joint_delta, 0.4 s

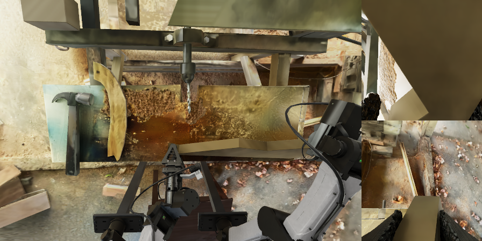R joints -19 143 149 -95 49 66, 405 -492 180, -24 -71 -66, -96 5 29, 36. L joints -49 102 45 9 -36 45, 337 -18 44, 79 -3 -61, -60 -18 -78, 76. Camera 579 -21 708, -19 -3 -98, 0 -100 3

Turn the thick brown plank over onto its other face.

R503428377598478496549 L499497502521479498459
